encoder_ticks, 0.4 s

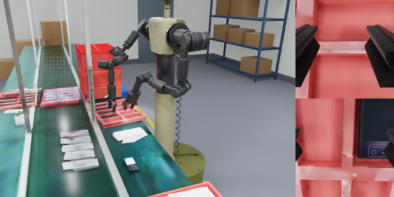R joints -47 100 39 -54 26 89 38, 456 -73 91, 3 1 -100, 14 -99 0, 70. L joints -85 -105 154 -89 0 66 22, 326 -89 84, 10 -57 -82, -99 -13 -3, 43. Torso joints 264. Base. Camera 825 1729 849, -32 -88 -34, -94 34 0
1513,3186,2496,1431,2339,3063,2481,70,1081,858,3803,1032,2047,2804,2298,43,264,0,0,2048

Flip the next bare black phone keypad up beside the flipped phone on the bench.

1513,3186,2496,1431,2339,3063,2481,71,1081,858,3803,1032,2047,2804,2298,42,264,5,-18,2048
